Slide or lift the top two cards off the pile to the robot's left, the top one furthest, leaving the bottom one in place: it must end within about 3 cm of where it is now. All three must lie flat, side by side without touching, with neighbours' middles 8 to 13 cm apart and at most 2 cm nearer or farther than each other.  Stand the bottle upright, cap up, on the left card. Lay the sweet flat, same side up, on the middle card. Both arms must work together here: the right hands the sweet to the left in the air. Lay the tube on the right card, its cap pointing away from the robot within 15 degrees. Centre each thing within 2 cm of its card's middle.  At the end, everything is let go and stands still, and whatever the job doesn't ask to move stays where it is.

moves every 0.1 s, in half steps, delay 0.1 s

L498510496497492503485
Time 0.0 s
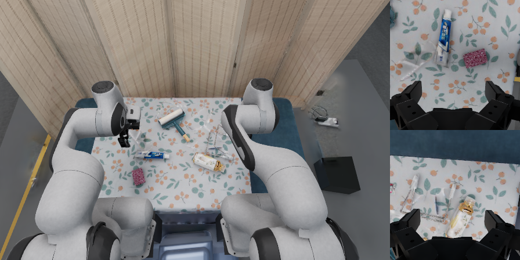C561 R554723368501600500503500400085e557638250 L428724363501600497505497400085e433638247

L498520493494484503485
L498538487490472507488
L497546486489462509500
L496556483486454512500
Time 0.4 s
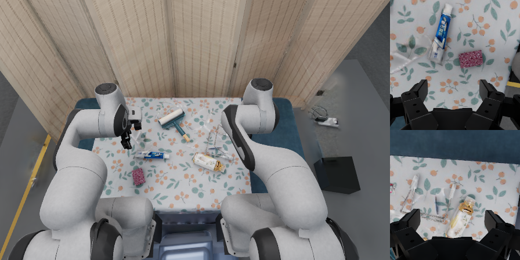C561 R554723368501600500503500400085e557638250 L428729361498600492521492403070e435637250

L495562482485450511500
L496564480485450511500
L498564482485448511500
L498562482484448512500
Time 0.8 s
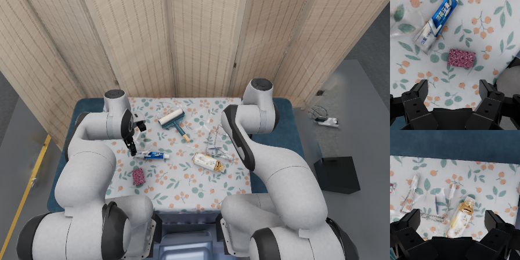C561 R554723368501600500503500400085e557638250 L427742356496598479556485419070e438634259

L498564482484448512500
L498562482484448512500
L498560482486450512500
L498556482486450512500
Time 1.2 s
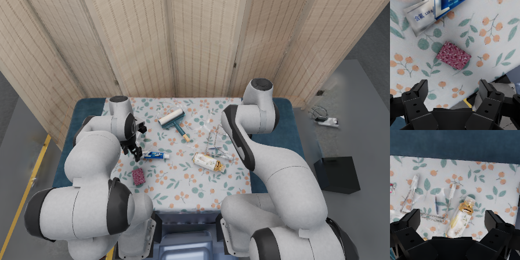C561 R554723368501600500503500400085e557638250 L426755351498594466584484449070e439631272

L499556483485448511500
L502552483485448511500
L502548486485448511500
L503558479484448512500
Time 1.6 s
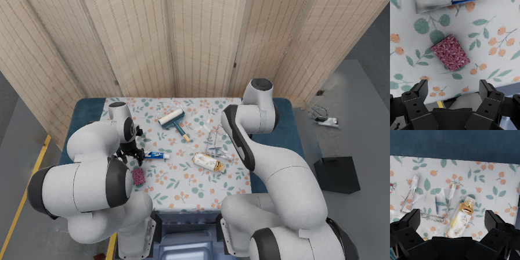C561 R554723368501600500503500400085e557638250 L426766347505590456598488487070e436631285

L504572472484448512500
L507572471486456509500
L510560474489462509500
L506534484492470506500
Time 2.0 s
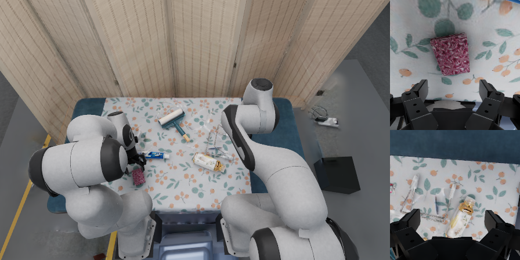C561 R554723368501600500503500400085e557638250 L427780340515585449597496523070e430632298

L505522488494480503500
L503510497499490501500
L503504500
hold
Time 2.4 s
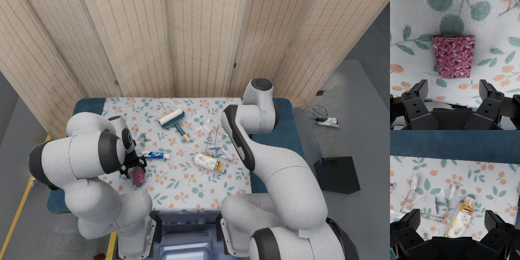C561 R554723368501600500503500400085e557638250 L427784338519584449594500535070e428633302

hold
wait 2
L499516501
L499532504
L499540504
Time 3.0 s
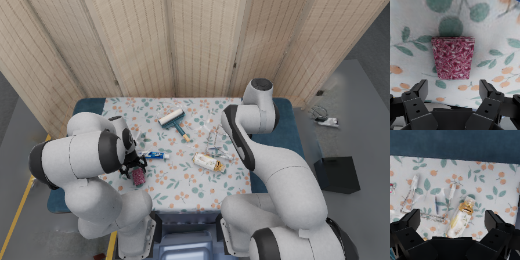C561 R554723368501600500503500400085e557638250 L428785339519584449594500535070e428634304

L496536504
L495520506
L494516503
L496508502
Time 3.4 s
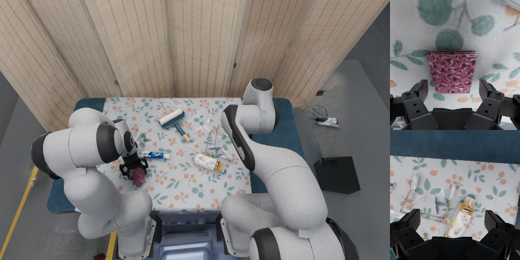C561 R554723368501600500503500400085e557638250 L428791339519584449594500535070e425636310

L497504500
hold
hold
L496500502500502500473
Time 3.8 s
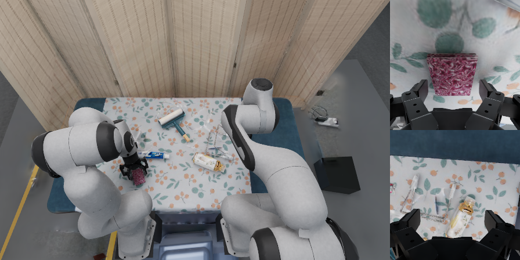C561 R554723368501600500503500400085e557638250 L428792339519584449594500535070e424636311

L496500502500502500473
L499500501500500500477
L500500500500500500486
L489488498500500500490
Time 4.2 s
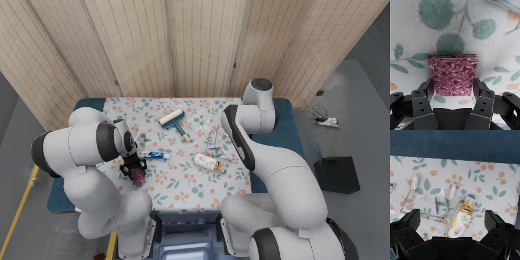C561 R554723368501600500503500400085e557638250 L427792339519584449594500535053e424636311

L476476497500500500490
L442474495500500500490
L419484494
L406500493
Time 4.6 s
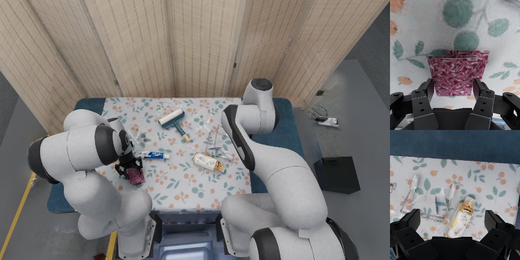C561 R554723368501600500503500400085e557638250 L420788339519584449594500535053e424635308

L409506495
L436512498
L456514498
L483514501
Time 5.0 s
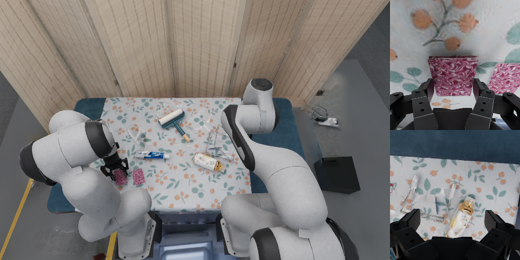C561 R554723368501600500503500400085e557638250 L404790337519584449594500535053e418637309

L493512502
L499510501
L500508500
L499504501500500500514
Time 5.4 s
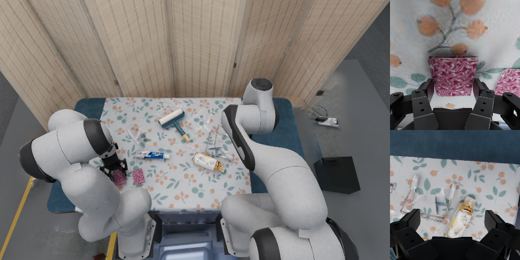C561 R554723368501600500503500400085e557638250 L402792337519584449594500535053e416638312

L499502501500500500513
L499500501500500500513
hold
hold
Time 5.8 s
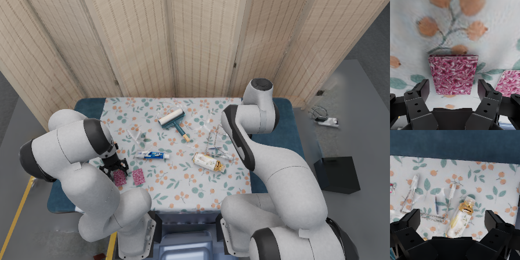C561 R554723368501600500503500400085e557638250 L402792337519584449594500535066e416638312

hold
L499500501500500500477
L500500500500500500477
L500500500500500500481
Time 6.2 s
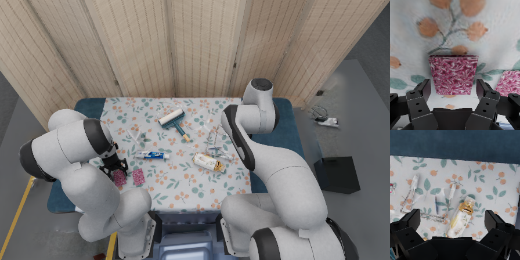C561 R554723368501600500503500400085e557638250 L402792338519584449594500535057e416638312

L500500500500500500490
L487488499500500500490
L477474498500500500490
L443472497
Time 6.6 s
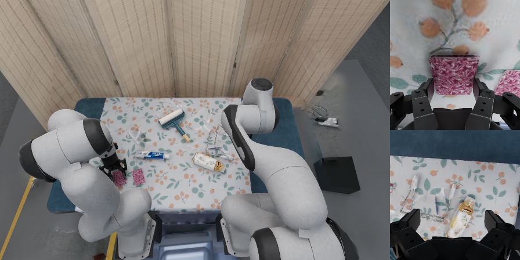C561 R554723368501600500503500400085e557638250 L401791337519584449594500535053e416638312

L422482493
L409500493
L411508494
L436510498
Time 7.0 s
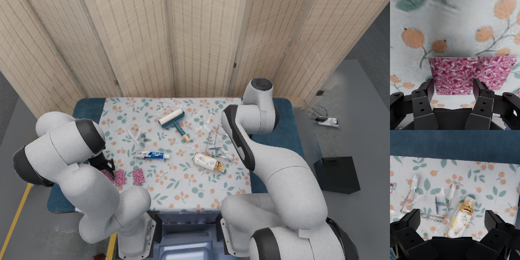C561 R554723368501600500503500400085e557638250 L385789336519584449594500535053e412638310

L456512500
L486512501
L494512503
L501508501
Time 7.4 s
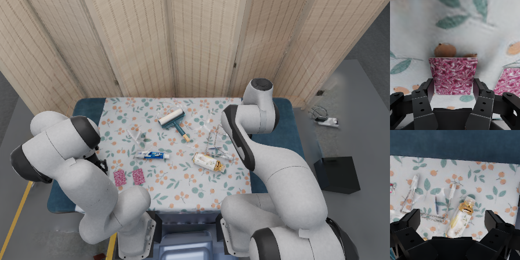C561 R554723368501600500503500400085e557638250 L377791336519584449594500535053e408641313

L501506501
L500502500500500500514
L499500501500500500513
L499500501501500501513
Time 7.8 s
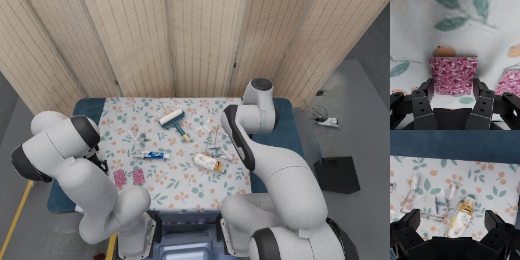C561 R554723368501600500503500400085e557638250 L377792336519584449594500535057e407641314

hold
hold
hold
hold
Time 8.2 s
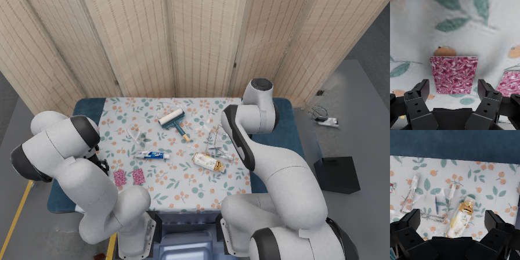C561 R554723368501600500503500400085e557638250 L377792336519584449594500535066e407641314

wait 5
L503478500500502500500
L506458503
L524440509503522497500
L540442515505540494500
L562444521508550494500
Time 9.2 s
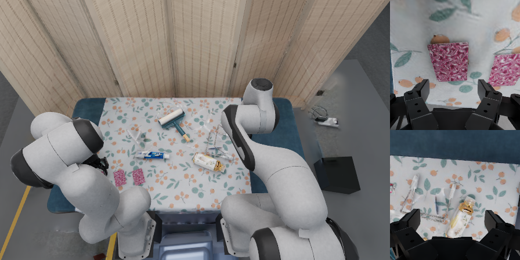C561 R554723368501600500503500400085e557638250 L380783337514585449597498524066e414637307

L565442524510552493500
L570448527510554493500
L576462529507554493500
L576480529507552493500
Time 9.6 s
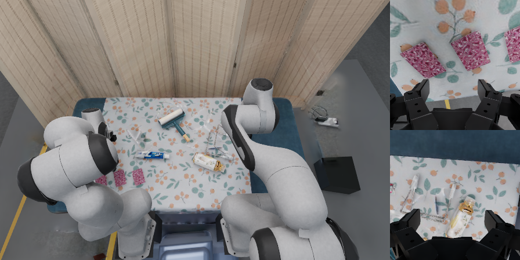C561 R554723368501600500503500400085e557638250 L391773342501588452599493489066e425632296

L570488527510552493500
L572496528511552491500
L579500529510554493500
L585502535510554493500
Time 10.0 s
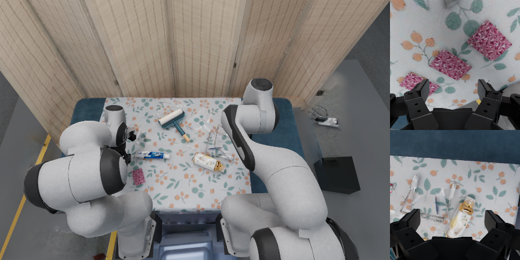C561 R554723368501600500503500400085e557638250 L409770349486591462583490445066e433631288

L584502536510552493500
L584502533508552491500
L584504533508552491500
L585504535510552493500
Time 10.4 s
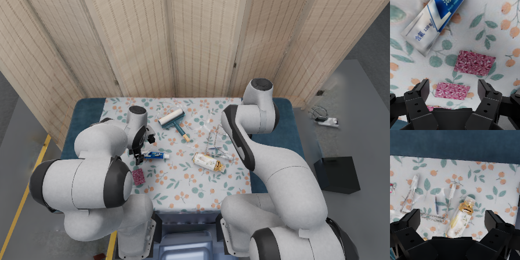C561 R554723368501600500503500400085e557638250 L427771357478594476554491416066e436631285

L584504533510552493500
L582502535510552493500
L581504536508552491500
L569506531507544493500
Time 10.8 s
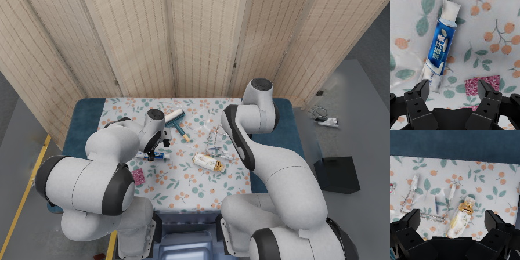C561 R554723368501600500503500400085e557638250 L444771364477597492517496401066e438631285

L559504527505538494500
L539502520504526498500
L526502513503516500500
L510502507500508500500
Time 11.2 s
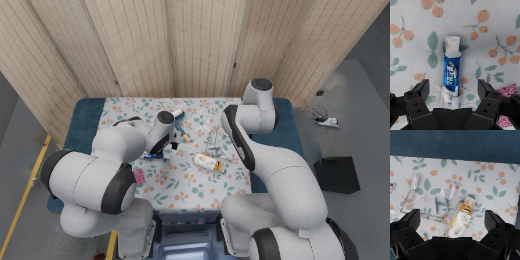C561 R554723368501600500503500400085e557638250 L455771369479598502492500400066e439631287

L504502504
hold
hold
hold
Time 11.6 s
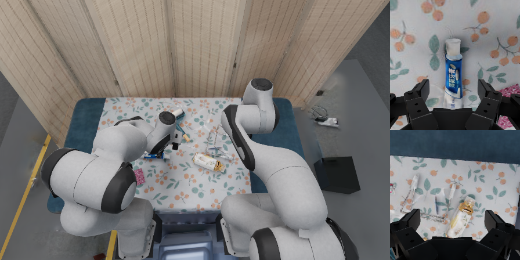C561 R554723368501600500503500400085e557638250 L456772369479598502490500401066e439631289

L501520501
L501540501
L501568501
L502578504500502500500
L500568506
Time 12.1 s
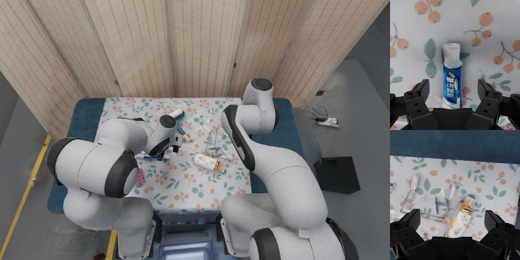C561 R554723368501600500503500400085e557638250 L456781369479598501489499401066e439632298

L500554506
L499530504
L501520501
L500508503503502500460
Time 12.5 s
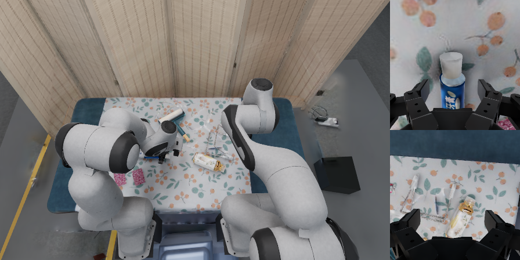C561 R554723368501600500503500400085e557638250 L456791369479598501489499401066e437636311

L500502503503502500460
L500500500500500500460
L501500499500500500460
L500500500500500500470
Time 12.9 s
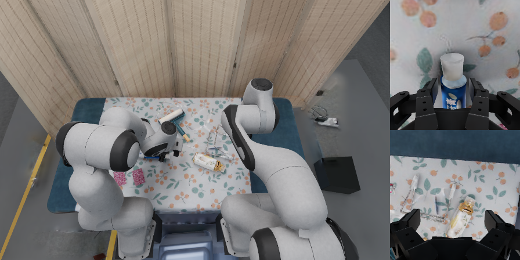C561 R554723368501600500503500400085e557638250 L456792370479598502488500401039e437636312

L500500500500500500479
L500500500500500500480
L500500500500500500481
R498506511497488500494 L500478500500500500481
R497510521493474499494 L500456500
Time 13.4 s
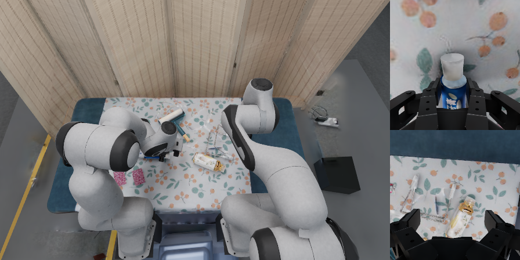C561 R554723368501600499505499400084e557638252 L456791370480598502488500401033e437636310

R495520544486458501500 L490440493500486500490
R494524557483446501500 L481442485499474501490
R494530568480434501500 L474460481497460500490
R493530570477426501500 L472470483500450500490
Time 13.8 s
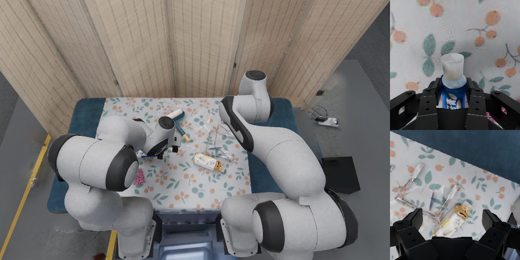C561 R553728377503600491539490408079e559633267 L454781368479598500503500400033e438632298

R493532570476424500500 L467480480500446500490
R496534570476426500500 L462484476500446500490
R494538565477426501500 L455490472499446499490
R494538563477424501500 L451496471500448500490
